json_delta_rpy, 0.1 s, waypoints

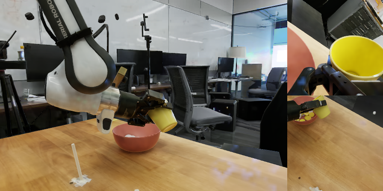R 693 67 133, 91 -27 -31, 4 -69 72, 73. Camera 253 -354 280, 64 76 -14, 76 -65 -2

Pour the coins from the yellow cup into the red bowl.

{"arm": {"position": {"x": -15.1, "y": -59.2, "z": 14.8}, "rotation": {"roll": 13.5, "pitch": -4.4, "yaw": -9.5}, "grip": 0.38}}
